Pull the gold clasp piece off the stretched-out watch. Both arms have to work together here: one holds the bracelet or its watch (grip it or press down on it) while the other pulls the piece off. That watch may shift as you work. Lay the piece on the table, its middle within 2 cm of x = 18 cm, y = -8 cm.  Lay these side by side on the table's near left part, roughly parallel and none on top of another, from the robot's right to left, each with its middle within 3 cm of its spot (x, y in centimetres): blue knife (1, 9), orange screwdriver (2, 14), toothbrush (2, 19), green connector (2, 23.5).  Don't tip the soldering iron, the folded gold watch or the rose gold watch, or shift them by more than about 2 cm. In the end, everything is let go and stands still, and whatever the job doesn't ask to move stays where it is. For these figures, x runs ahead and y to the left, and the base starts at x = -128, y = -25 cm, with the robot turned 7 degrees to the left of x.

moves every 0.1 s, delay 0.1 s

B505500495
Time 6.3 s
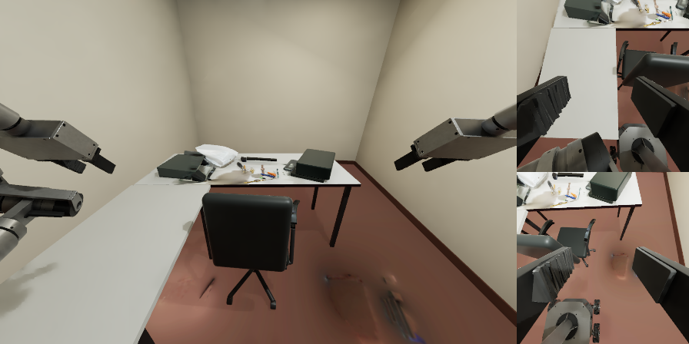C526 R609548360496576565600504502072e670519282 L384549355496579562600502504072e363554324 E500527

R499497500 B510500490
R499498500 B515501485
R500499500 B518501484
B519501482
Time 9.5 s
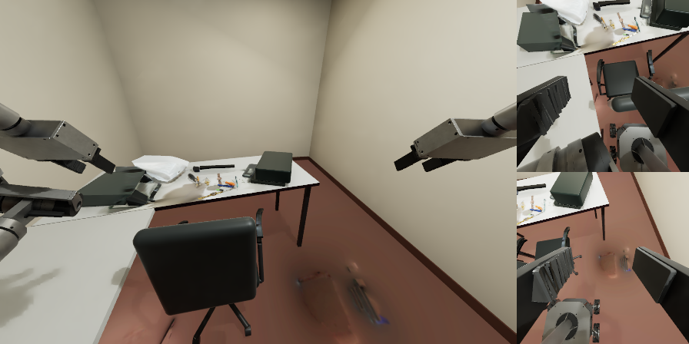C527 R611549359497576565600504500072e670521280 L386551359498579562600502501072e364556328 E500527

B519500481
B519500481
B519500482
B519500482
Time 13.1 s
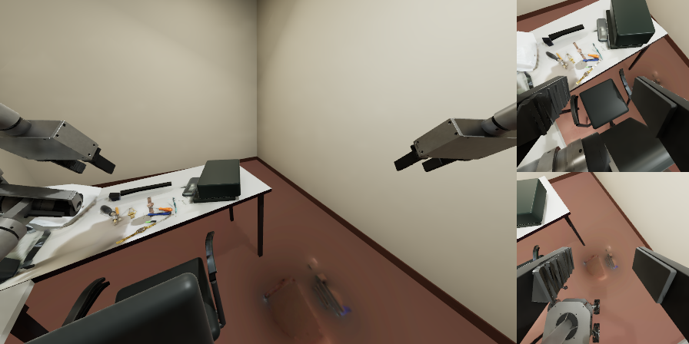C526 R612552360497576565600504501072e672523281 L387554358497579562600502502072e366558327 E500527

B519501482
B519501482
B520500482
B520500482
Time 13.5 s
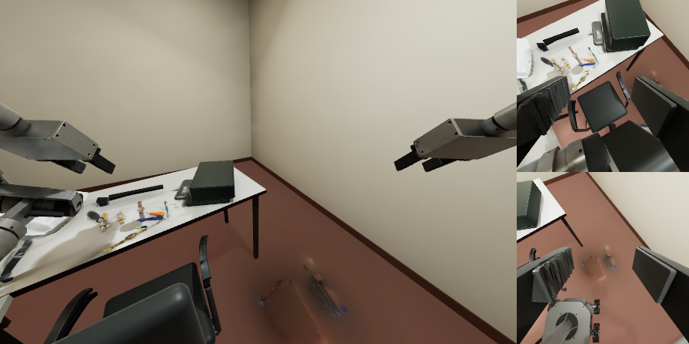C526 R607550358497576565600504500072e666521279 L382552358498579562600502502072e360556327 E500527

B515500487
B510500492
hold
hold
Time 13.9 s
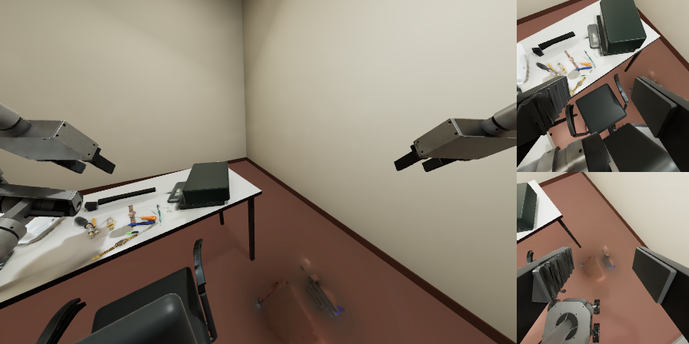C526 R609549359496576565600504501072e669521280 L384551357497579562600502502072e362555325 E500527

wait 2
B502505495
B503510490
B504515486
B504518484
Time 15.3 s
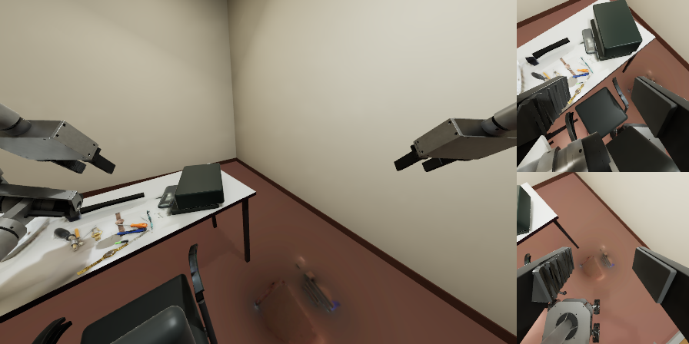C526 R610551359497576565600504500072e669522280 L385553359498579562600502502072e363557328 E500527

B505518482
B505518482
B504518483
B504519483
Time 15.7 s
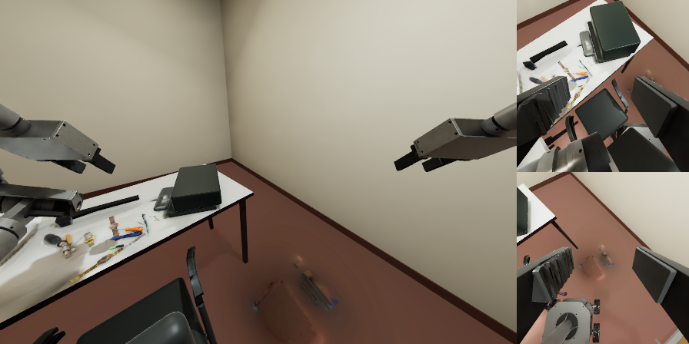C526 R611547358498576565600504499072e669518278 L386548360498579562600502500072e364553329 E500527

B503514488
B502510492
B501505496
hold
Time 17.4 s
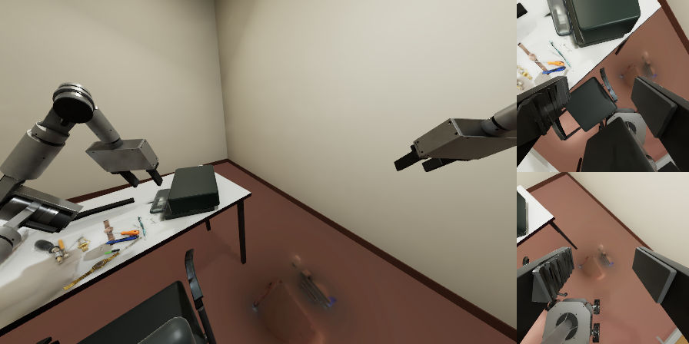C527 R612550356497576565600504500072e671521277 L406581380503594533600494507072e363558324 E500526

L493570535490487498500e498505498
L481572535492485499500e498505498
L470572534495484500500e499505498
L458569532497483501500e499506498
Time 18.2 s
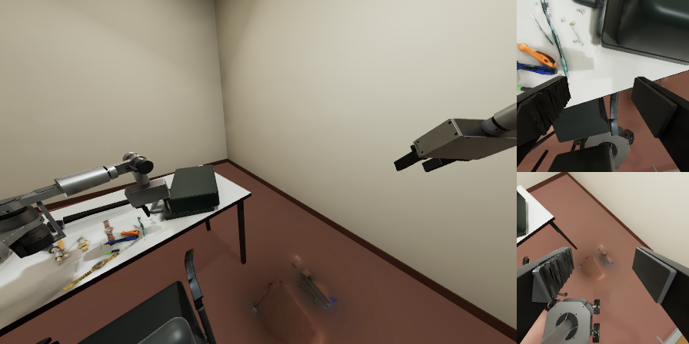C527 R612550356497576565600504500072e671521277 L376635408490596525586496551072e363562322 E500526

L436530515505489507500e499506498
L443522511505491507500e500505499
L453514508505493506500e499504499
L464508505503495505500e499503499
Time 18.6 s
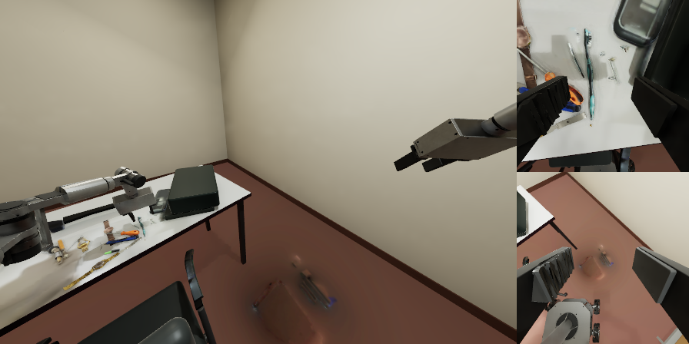C527 R612550356497576565600504500072e671521277 L353645414477592531579499562072e363564321 E500526

L479504502502497503500e501501500
L493501501e499500499
L498500500
hold
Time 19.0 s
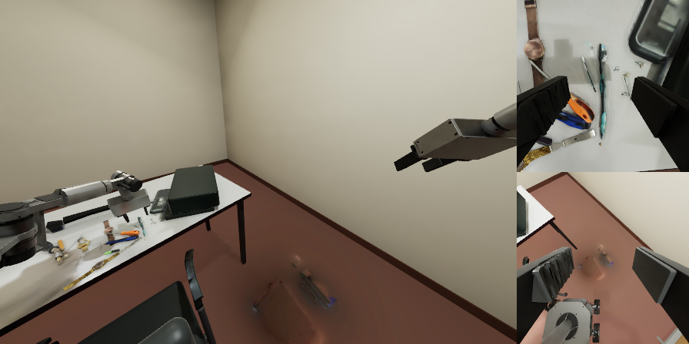C527 R612550356497576565600504500072e671521277 L347646415474591532577500564072e362565321 E500526

hold
hold
L500500500500500500460
L501500501499500500460
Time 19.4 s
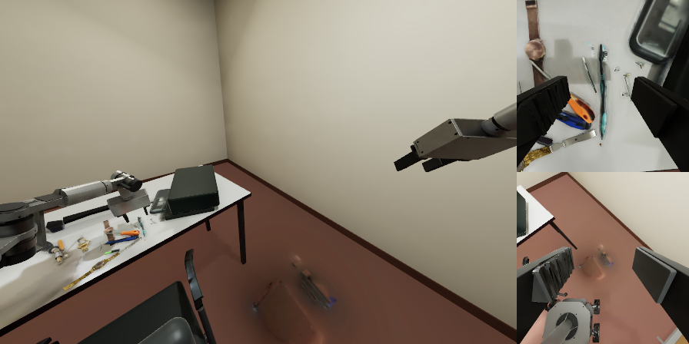C527 R612550356497576565600504500072e671521277 L347646415474591532577500564047e363565321 E500526

L501499502499500500478
L501499502500500500489
hold
hold
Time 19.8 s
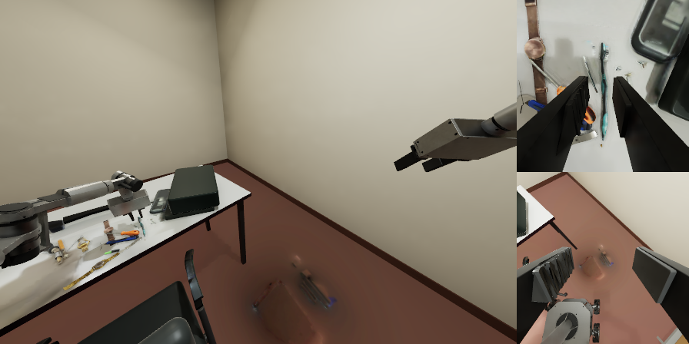C527 R612550356497576565600504500072e671521277 L347647415474592530577501564026e364566322 E500526

hold
hold
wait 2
L501515501e506508501
L501542501e519524503
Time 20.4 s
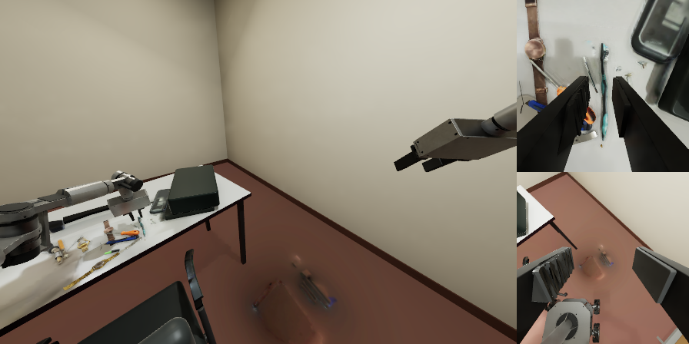C527 R612550356497576565600504500072e671521277 L347648416474591531577500564026e366568322 E500526

L501547498e521527503
L500525496e509514500
L500505499
L500500500
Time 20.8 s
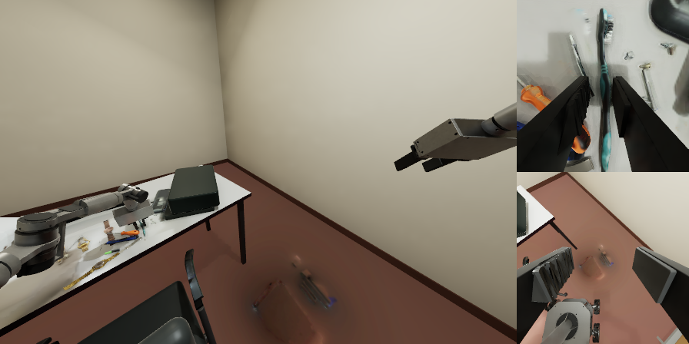C527 R612550356497576565600504500072e671521277 L346661414473592530577501564026e371574323 E500526

hold
hold
hold
hold
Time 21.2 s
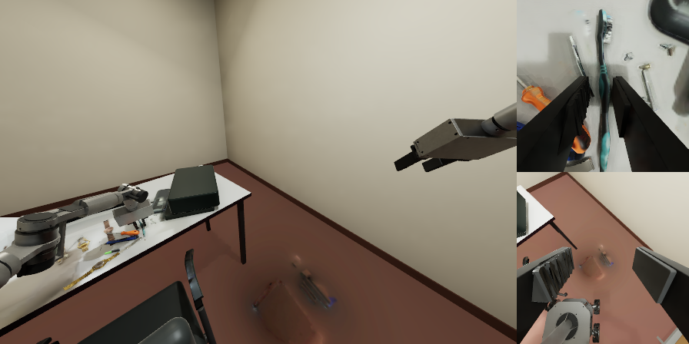C527 R612550356497576565600504500072e671521277 L347661414474592530577501564026e371574323 E500526

hold
L500501500
L500502500
L500502500
hold
L500502500
hold
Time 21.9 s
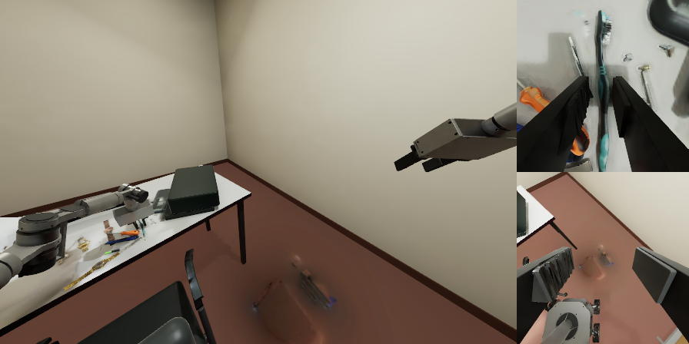C527 R612550356497576565600504500072e671521277 L347661415473591531577501564026e372574323 E500526

L500502500
hold
L500502500
L500500500
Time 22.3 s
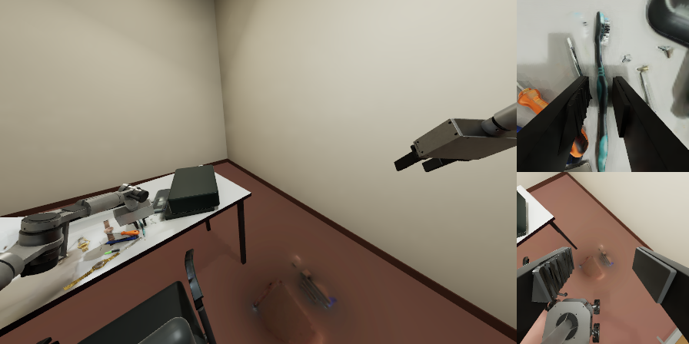C527 R612550356497576565600504500072e671521277 L347661415474591531577501564025e372574323 E500526

L500500500
hold
L500500500
L500499499
hold
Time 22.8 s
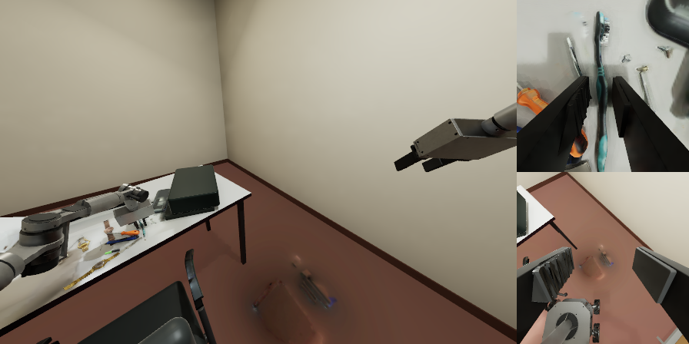C527 R612550356497576565600504500072e671521277 L347661415474591531577500564025e372574323 E500526

hold
hold
hold
L500500500500500500474
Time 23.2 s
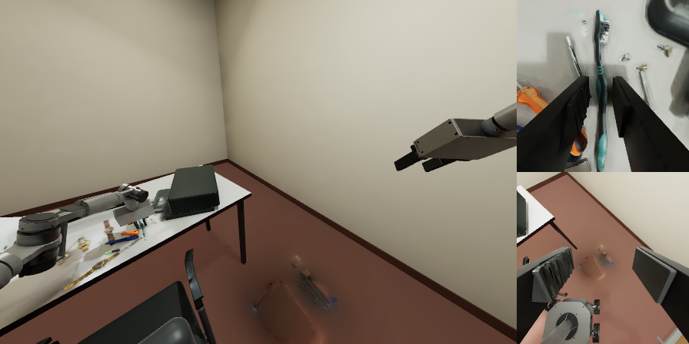C527 R612550356497576565600504500072e671521277 L347661415474592531577500564025e372574323 E500526

L501500500500500500474
L501500500500500500488
L500500500500500500488
L500499500500500500488
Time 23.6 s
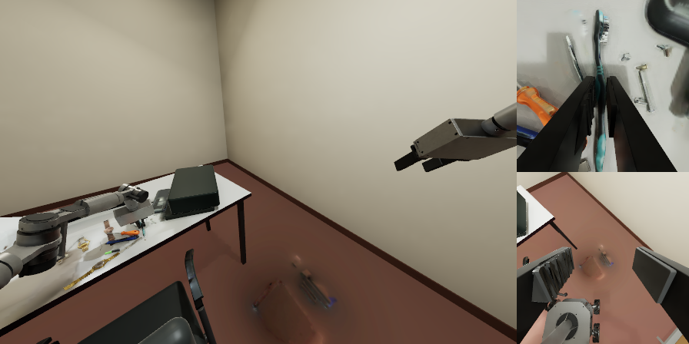C527 R612550356497576565600504500072e671521277 L347661415474592531577500564012e371574323 E500526

L500489500
L500478500
L498467499
L497461498
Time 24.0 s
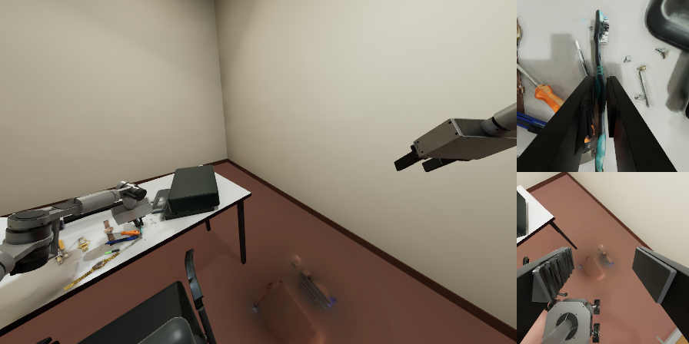C527 R612550356497576565600504500072e671521277 L347654414473592530577501564012e367570322 E500526

L497476500
L499493501
hold
hold
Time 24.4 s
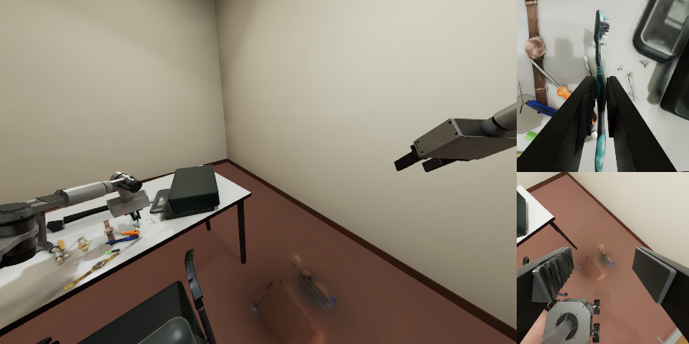C527 R612550356497576565600504500072e671521277 L346647414474592531577500564012e362565321 E500526

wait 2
L497499500e498498499
L488496499501502501490e491495496
L475492497502504503490e481490490
L462491492502506504490e474485485
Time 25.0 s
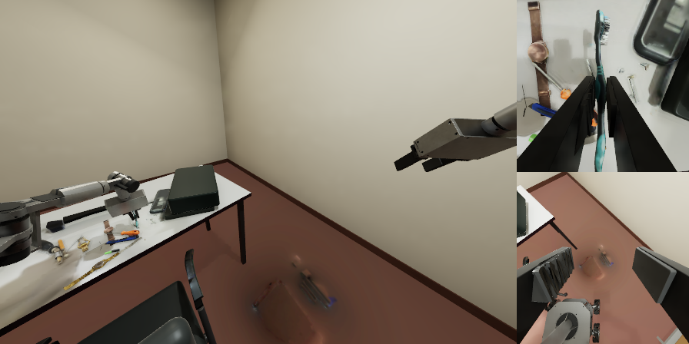C527 R612550356497576565600504500072e671521277 L343646414474591533578500563012e359563320 E500526

L451491484501506504490e468480480
L442493474501506504490e464477474
L436496463500505504490e462474467
L431500448498503503490e463472462
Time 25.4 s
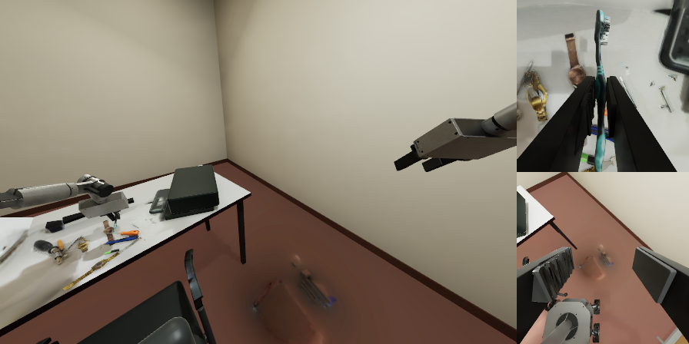C527 R612550356497576565600504500072e671521277 L319643404472588538584504554012e344553308 E500527

L431503436498502502490e464471456
L433506424497500500490e467471451
L439508414497497499490e472472449
L446509409498494498490e477473447
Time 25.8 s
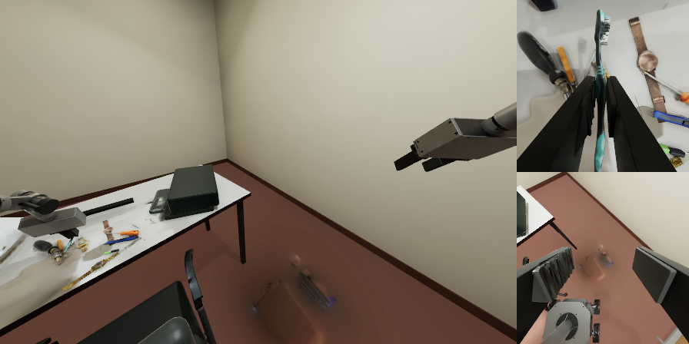C527 R612550356497576565600504500072e671521277 L292645375472589535585506553012e331542289 E500527

L455509407498493497490e483475448
L464508410499492497490e488478451
L477506423501492496490e491483455
L484505435501493497490e495487463
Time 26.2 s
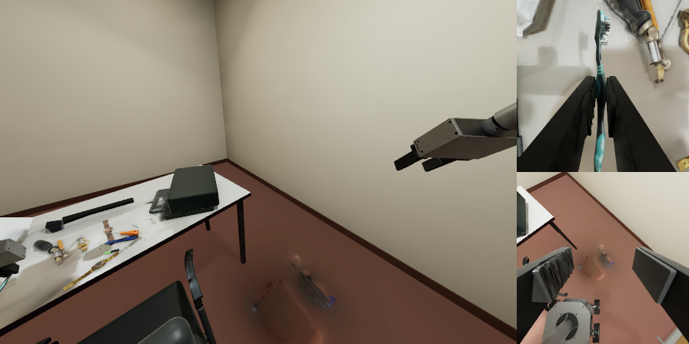C527 R612550356497576565600504500072e671521277 L276649337473591531579503561012e325533270 E500527

L490503452501494498490e498490473
L495502471500496499490e499494485
L498501489e500498494
L500500498
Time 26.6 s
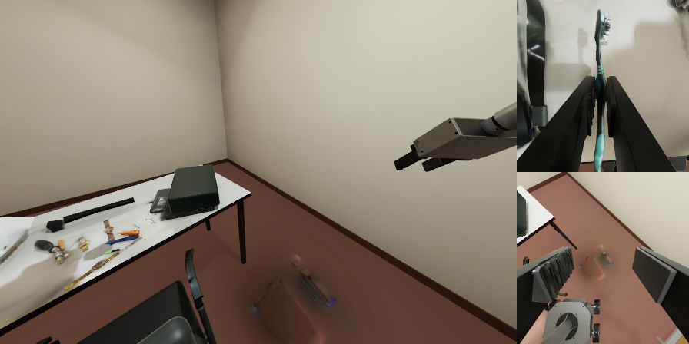C527 R612550356497576565600504500072e671521277 L274650324473591530576501565012e324530261 E500527

hold
hold
hold
L501507500
L502512500
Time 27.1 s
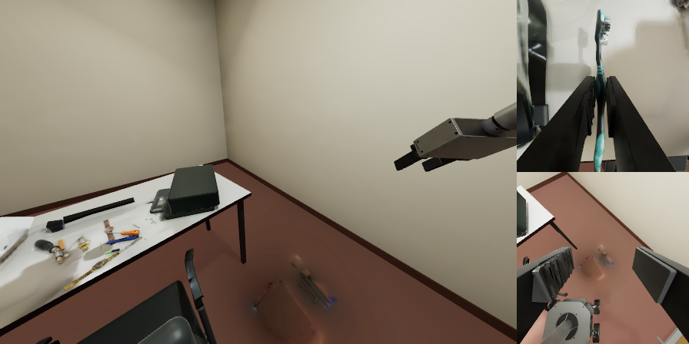C527 R612550356497576565600504500072e671521277 L273651324473591530576501565012e324531262 E500527

L502515499
L503515500
L502514500
L502509500
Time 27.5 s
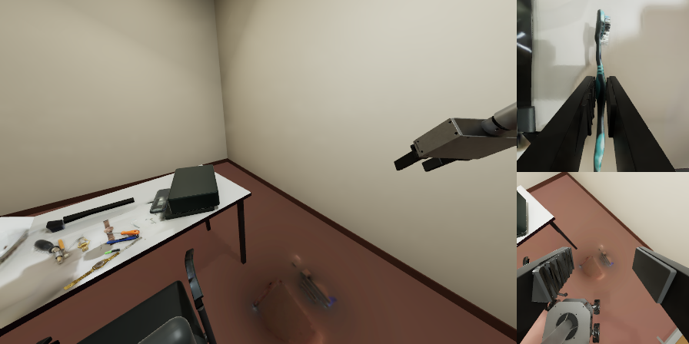C527 R612550356497576565600504500072e671521277 L275657324473591531576501565012e324533266 E500527

L501508499
L500510500
L500508499
L501505500
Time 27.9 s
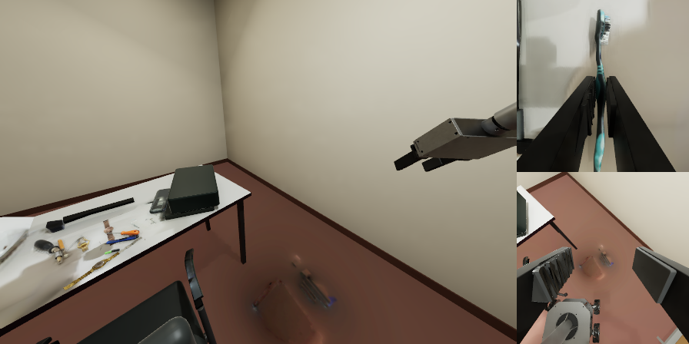C527 R612550356497576565600504500072e671521277 L275660324473591530576501565012e324534268 E500527

L500502500500500499514
L500501501500500499512
hold
hold
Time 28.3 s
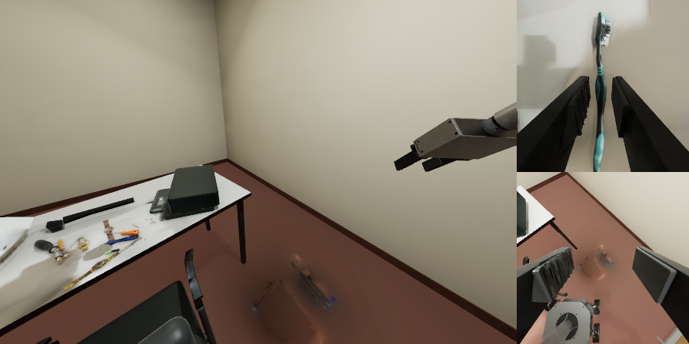C527 R612550356497576565600504500072e671521277 L275661324474592530576500565024e323535267 E500527

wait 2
L500489500
L500478500
L501468500
L502462502
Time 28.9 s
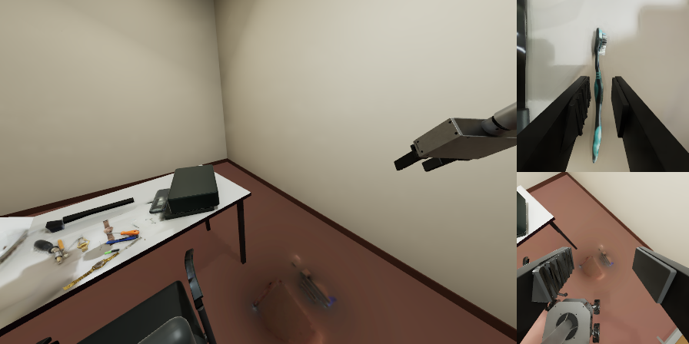C527 R612550356497576565600504500072e671521277 L275653325474592531576500565024e324532264 E500527

L505471507501500501506
L510481512501500501506
L507492506
L501498501
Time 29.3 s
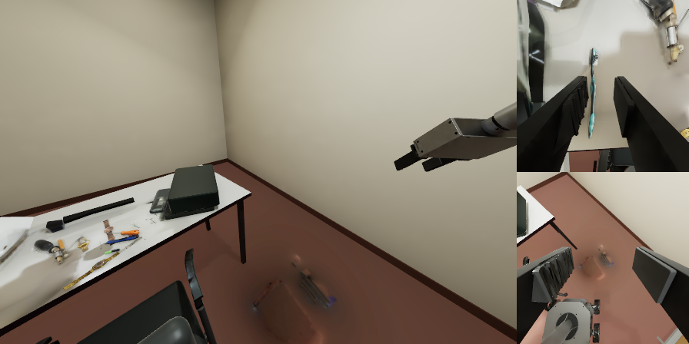C527 R612550356497576565600504500072e671521277 L278643329473591532576499566029e325527259 E500527

hold
hold
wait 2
L501501502e500502502
L501502508500498499500e499504507
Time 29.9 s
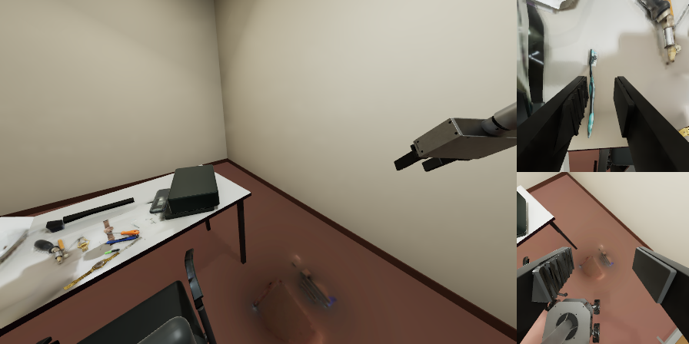C527 R612550356497576565600504500072e671521277 L278643328473591531576500565029e325527260 E500527

L502503517500494498500e499508514
L505503526500492497500e500511520
L508503534500490496500e501513526
L512504541501487496500e502516532
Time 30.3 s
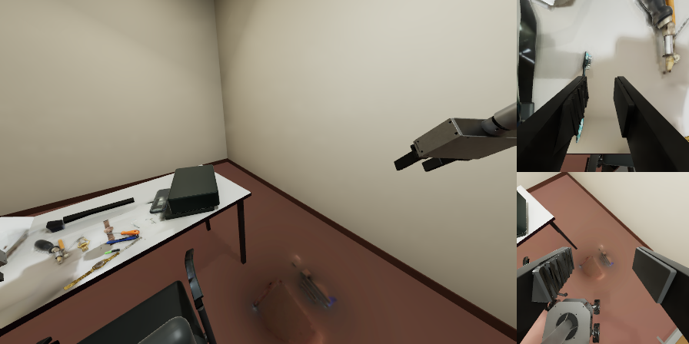C527 R612550356497576565600504500072e671521277 L279645337473593526567498575029e325531268 E500527

L517504546501486495500e505518535
L522504549501484494500e507520538
L529503552502482494500e511520540
L535503551502481494500e514521540
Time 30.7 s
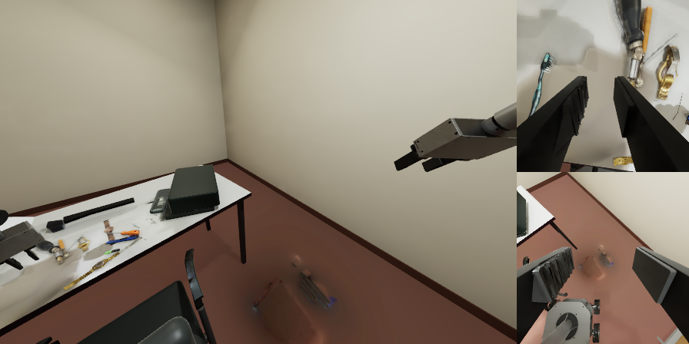C527 R612550356497576565600504500072e671521277 L288647357475594522545491589029e328539283 E500527

L540502549502480493500e517520540
L546502547502480492500e521520540
L549502542501479492500e523520538
L551501536500479492500e525519536
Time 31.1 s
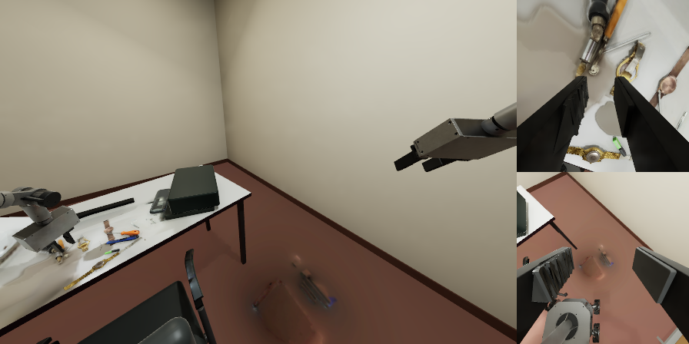C527 R612550356497576565600504500072e671521277 L306648375479596515512487598029e336547299 E500526

L553501530499480492500e526517532
L551501524499482492500e526515528
L548502519499484493500e525512524
L542501514498485494500e523510520
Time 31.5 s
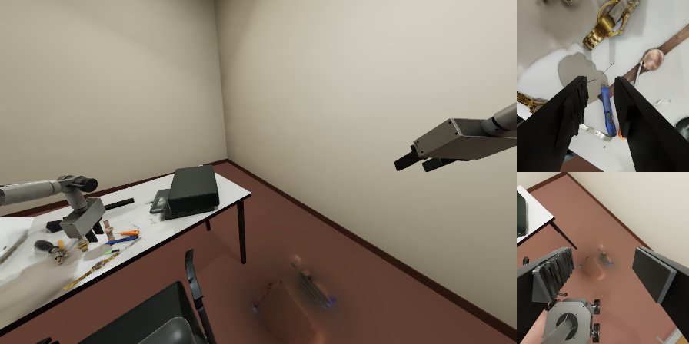C527 R612550356497576565600504500072e671521277 L326648385486599508482489598029e346554311 E500526

L536500510498488495500e520509516
L527500506498492496500e514506511
L515500503499496498500e509504507
L506500502e503501502
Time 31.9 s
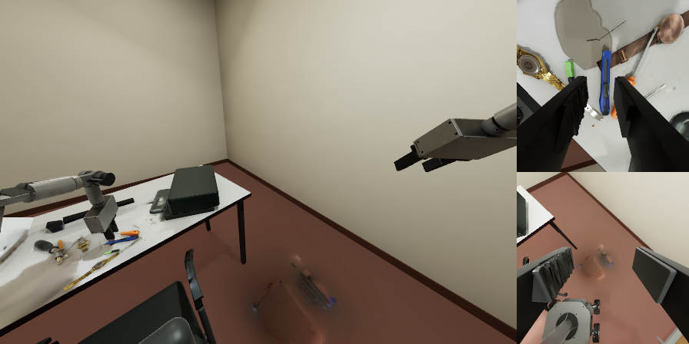C527 R612550356497576565600504500072e671521277 L338648387490599504468493595029e353556316 E500526

hold
hold
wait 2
L500506502
L500511503
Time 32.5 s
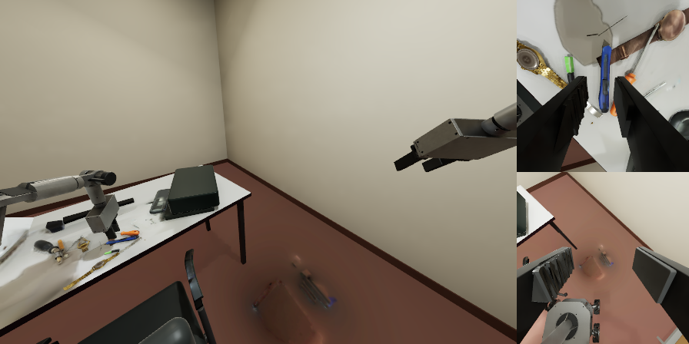C527 R612550356497576565600504500072e671521277 L338649388491599504468493595029e354557317 E500526

L500514503
L500514503499499499500
L501514503
L501512502
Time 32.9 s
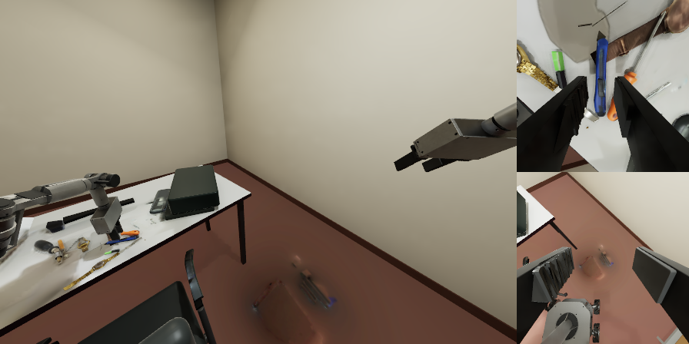C527 R612550356497576565600504500072e671521277 L339654390492600504467493594030e359562320 E500526

L500512501
L500513501
L501511500
L500508500
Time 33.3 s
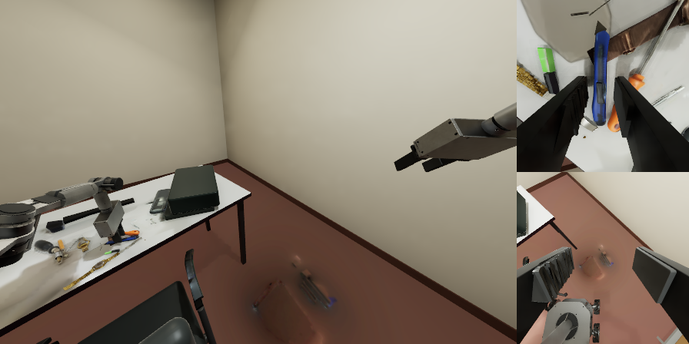C527 R612550356497576565600504500072e671521277 L339659390492600504467494594030e364567322 E500526

L500507501
L501506501e504505501
L501504500e501502500
L500502500500500500470e496499498
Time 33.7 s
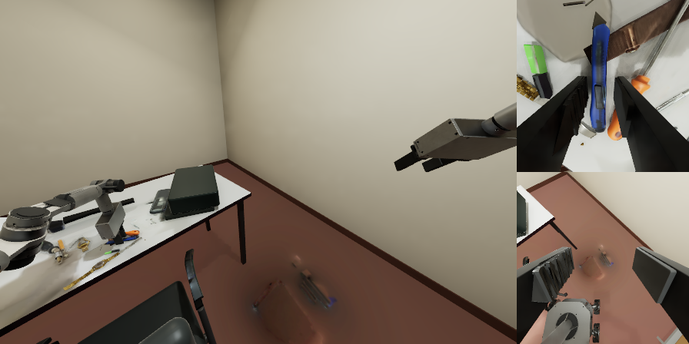C527 R612550356497576565600504500072e671521277 L339661391492600504467493594030e368570323 E500526

L499500500500500500470e494498498
L499500500500500501481e493498497
L500500500500500501481e492498497
L500499500500500500481e492499496
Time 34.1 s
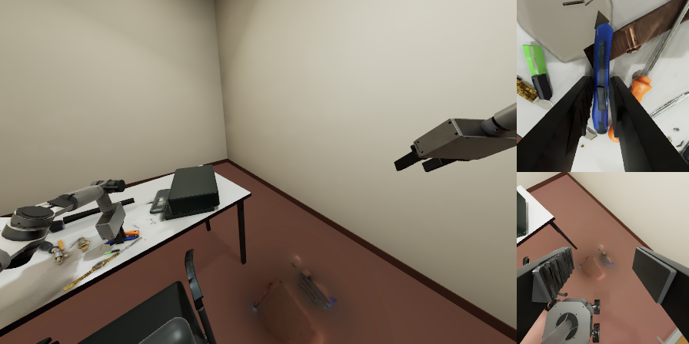C527 R612550356497576565600504500072e671521276 L339662391491600504467493594019e367568323 E500526

L501489499e478486492
L501478499e470474489
L497466497
L497460498
